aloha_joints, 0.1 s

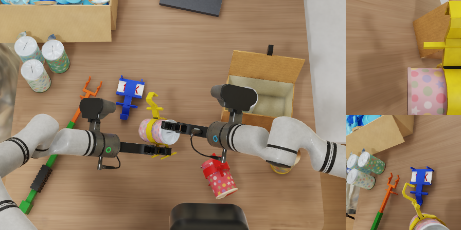R joints 50 87 -133 -106 51 50 82, 364 42 199, 35 59 -73, 8 -79 -60, 62. L joints -46 -71 168 71 7 38 -130, 330 85 116, 11 -77 -63, -28 -63 72, 40. Camera -6 51 1324, 34 0 -94, 1 -100 0
[-0.811, -1.236, 2.927, 1.244, 0.120, 0.655, -2.261, 0.65, 0.872, 1.525, -2.314, -1.857, 0.898, 0.869, 1.428, 1.00]

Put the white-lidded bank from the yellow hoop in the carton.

[-0.801, -1.242, 2.904, 1.207, 0.160, 0.711, -2.313, 0.00, 0.846, 1.564, -2.323, -1.859, 0.807, 0.865, 1.462, 1.00]
